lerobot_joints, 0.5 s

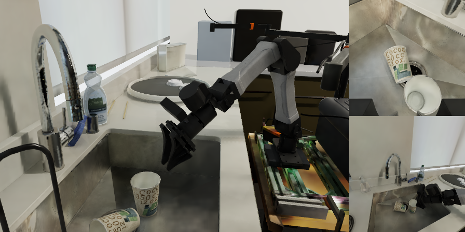R joints 40 110 77 -4 4 -3, 401 321 1, 65 46 -60, 62 -78 8, 29. Camera 280 972 403, 15 -92 -36, -99 -16 1
{"j1.pos": 40.3, "j2.pos": 110.0, "j3.pos": 76.5, "j4.pos": -3.9, "j5.pos": 4.3, "j6.pos": -2.6, "grip.pos": 39}

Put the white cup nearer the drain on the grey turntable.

{"j1.pos": 39.9, "j2.pos": 122.9, "j3.pos": 87.3, "j4.pos": -0.9, "j5.pos": 3.7, "j6.pos": -2.5, "grip.pos": 38}
